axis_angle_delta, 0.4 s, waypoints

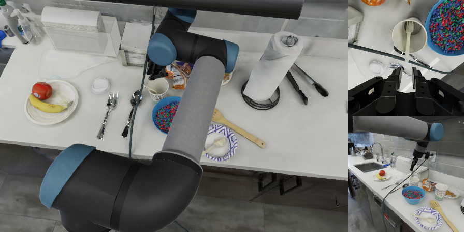R 696 3 218, -3 37 -93, -92 -38 -12, 19. Camera 142 -74 950, 46 0 -89, 0 -100 0

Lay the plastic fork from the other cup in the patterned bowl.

position: -0.2 2.5 -6.7; rotation: 0.03 -0.01 -1.00 5.7; gripper: 1.8
